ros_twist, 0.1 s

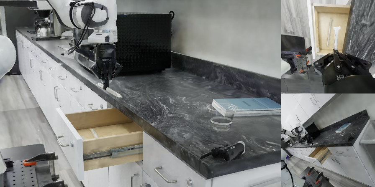R 453 274 91, -2 -2 -100, 100 8 -2, 4. Camera 101 -1004 399, 35 90 -25, 93 -36 0

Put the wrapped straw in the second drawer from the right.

twist: {linear: {x: -0.064, y: 0.117, z: -0.005}, angular: {x: -0.01, y: 0.00, z: -0.08}}
gripper: {position: 0.000}
